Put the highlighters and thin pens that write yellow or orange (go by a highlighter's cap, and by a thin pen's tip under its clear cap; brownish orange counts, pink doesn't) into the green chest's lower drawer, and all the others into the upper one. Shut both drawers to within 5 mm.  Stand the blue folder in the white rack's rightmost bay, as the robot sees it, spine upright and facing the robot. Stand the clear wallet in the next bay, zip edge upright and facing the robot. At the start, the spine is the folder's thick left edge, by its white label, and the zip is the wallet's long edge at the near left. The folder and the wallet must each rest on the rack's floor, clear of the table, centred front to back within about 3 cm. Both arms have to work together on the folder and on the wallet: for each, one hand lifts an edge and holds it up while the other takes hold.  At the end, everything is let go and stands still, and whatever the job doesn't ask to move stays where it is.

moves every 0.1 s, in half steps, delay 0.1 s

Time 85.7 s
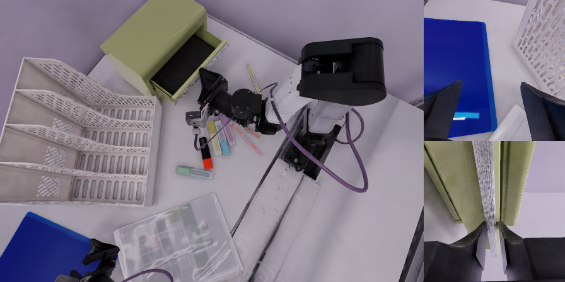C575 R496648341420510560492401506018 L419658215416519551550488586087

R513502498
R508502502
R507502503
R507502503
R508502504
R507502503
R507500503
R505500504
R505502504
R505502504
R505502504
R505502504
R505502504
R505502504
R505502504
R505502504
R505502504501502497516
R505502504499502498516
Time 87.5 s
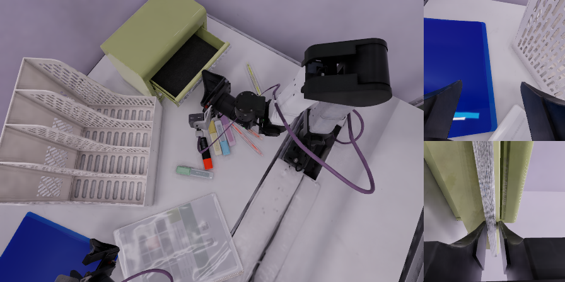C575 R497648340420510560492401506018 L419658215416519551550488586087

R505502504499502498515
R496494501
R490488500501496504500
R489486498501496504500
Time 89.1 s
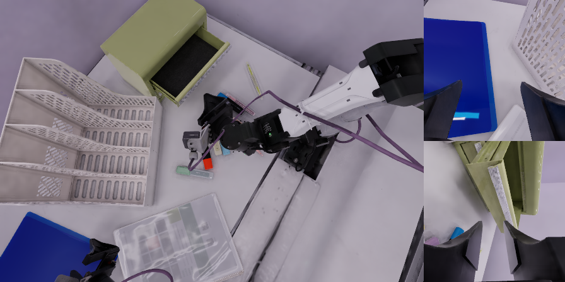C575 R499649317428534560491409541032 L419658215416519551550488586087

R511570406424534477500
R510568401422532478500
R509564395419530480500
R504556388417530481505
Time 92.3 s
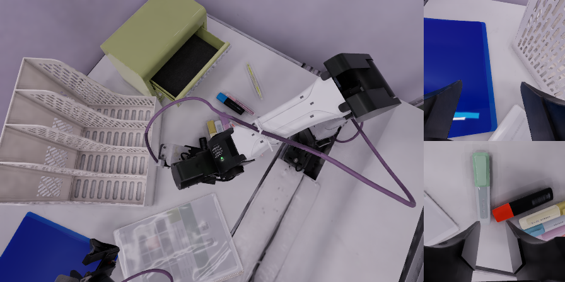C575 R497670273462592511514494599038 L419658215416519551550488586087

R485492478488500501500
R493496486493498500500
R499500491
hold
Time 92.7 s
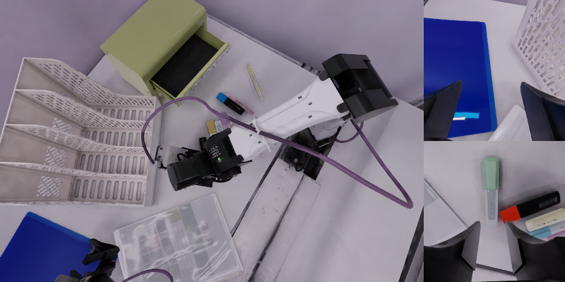C575 R496668271461592507514499599038 L419658215416519551550488586087

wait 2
R494504499
R490508500
R486512500
R481512501498502501500
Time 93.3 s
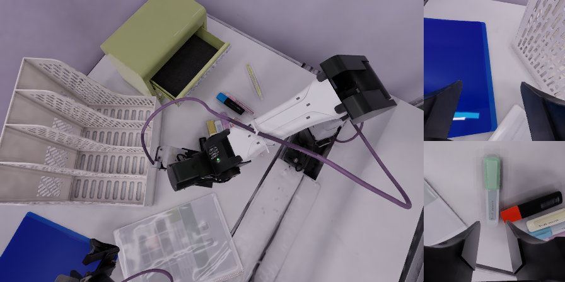C575 R496670270462592506514499599038 L419658215416519551550488586087

R478508503
R476508504
R476506504
R477508506
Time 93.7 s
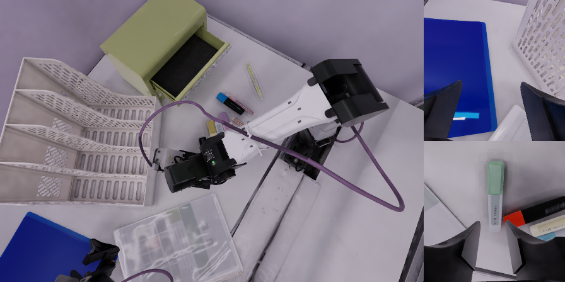C575 R494672269462592506514499599038 L419658215416519551550488586087

R481506508
R483508507
R483510507
R484510508
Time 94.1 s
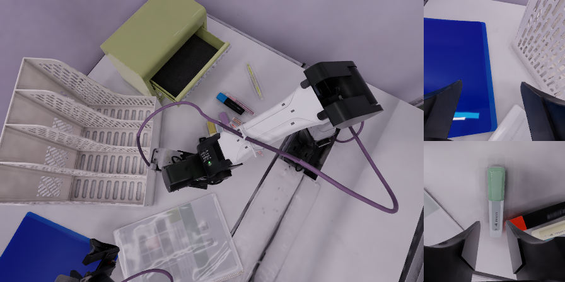C575 R492673269462592506515500599038 L419658215416519551550488586087

R484514508
R484514508
R486512507
R487514509
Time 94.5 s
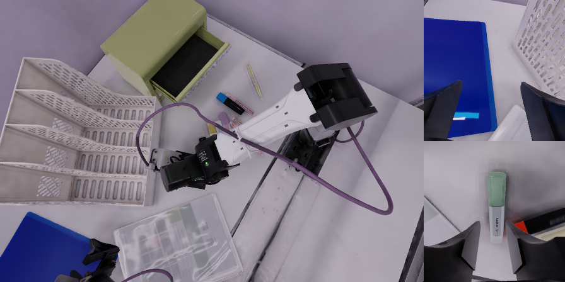C575 R491676269462592506515500599038 L419658215416519551550488586087

R487514509
R488514511
R488518511
R490518509
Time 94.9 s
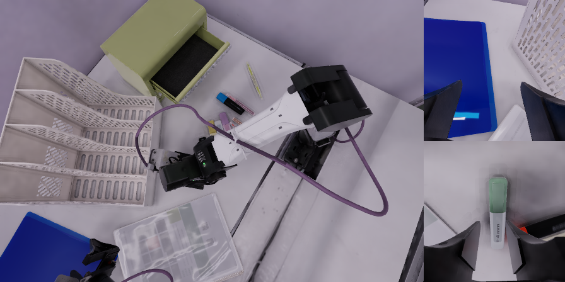C575 R489678269462592506516500599038 L419658215416519551550488586087

R492514510
R494514509
R497514509
R498518511
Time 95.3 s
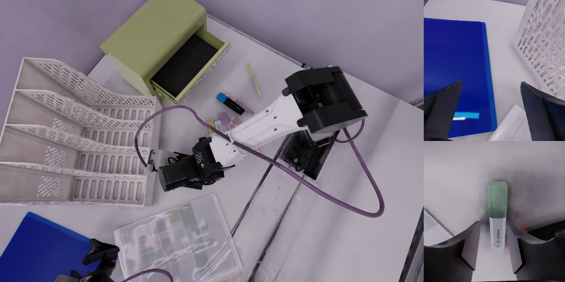C575 R488679269461592506515501599038 L419658215416519551550488586087

R501522512
R503524512
R506528513
R509524513503498498462
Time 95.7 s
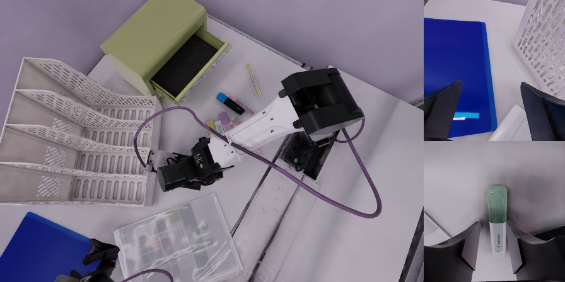C575 R487680269460591505515501599038 L419658215416519551550488586087

R500500500500500500462
R500500500500500500477
R501500502500500500479
R501500504500500500479
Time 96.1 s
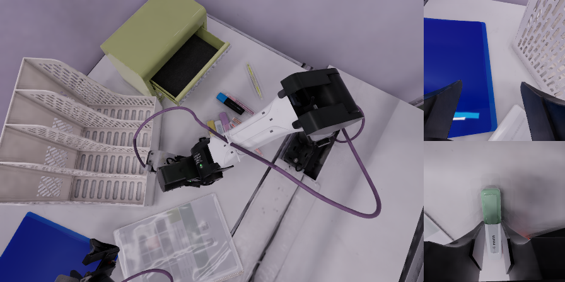C575 R486680269459591505515501599022 L419658215416519551550488586087

R502490506500500500479
R503480505
R507454510
R510426515
R509398545506488501490
R509378574510476500490
R510374604514464500490
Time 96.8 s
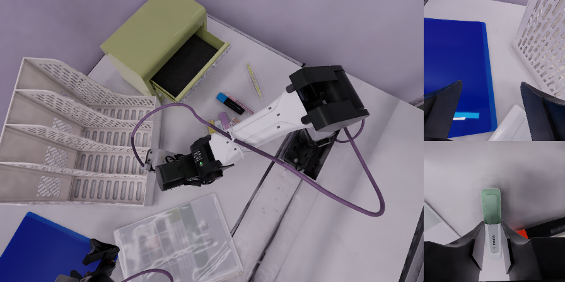C575 R487674270461592505513501599022 L419658215416519551550488586087

R516384620518458498490
R526394620520450494490
R530398615522446493490
R528398614522444493490
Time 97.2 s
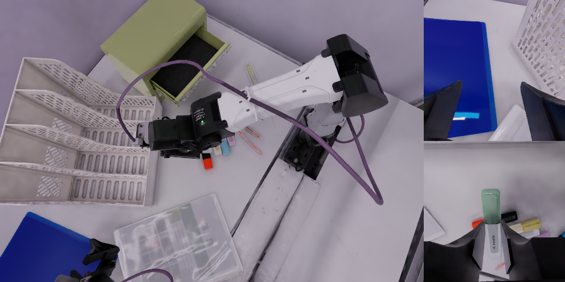C575 R486658288459591505499494600022 L419658215416519551550488586087

R530398615520444494490
R532406619520442494490
R533416620520442494490
R534432622522438493490
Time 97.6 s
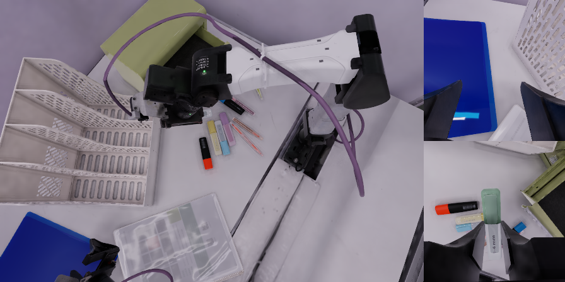C575 R487645307460592505479486597022 L419658215416519551550488586087

R532442623520434494490
R529456625521430495490
R525468630520430494490
R521482628520428494490
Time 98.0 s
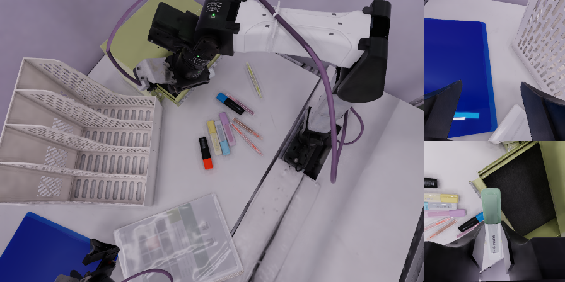C575 R490635329460592505457477587022 L419658215416519551550488586087

R516492627519428492490
R513510602516434492490
R508522576513442494490
R501544538507458496490
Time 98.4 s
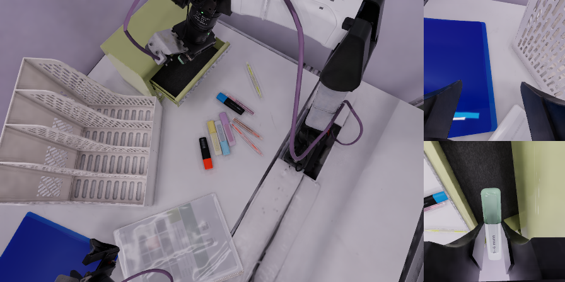C575 R492634351462592504436471571022 L419658215416519551550488586087

R493558514502470499490
R489570505498480501490
R489580505497488499490
R487574506497490499490
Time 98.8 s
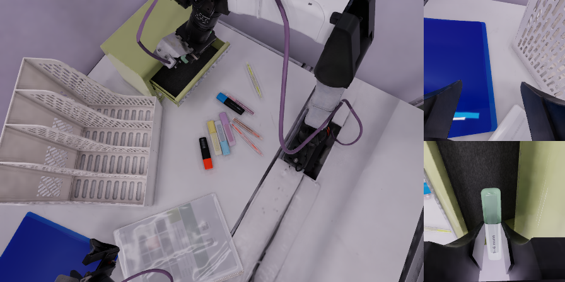C575 R492641355463593502427470562022 L419658215416519551550488586087

R486564507497494502490
R489552505497494502490
R492544503497496502490
R496534501
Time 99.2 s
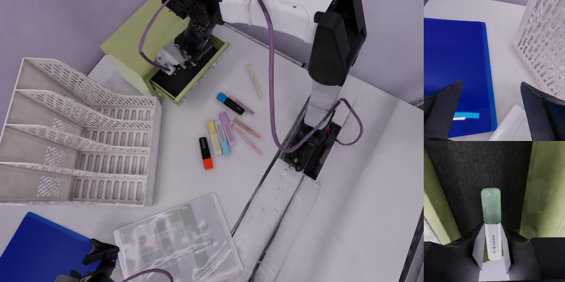C575 R489649357463593501426470560022 L419658215416519551550488586087

R502530499
R505526497494496499514
R508524494494496499509
R510522493494496499508
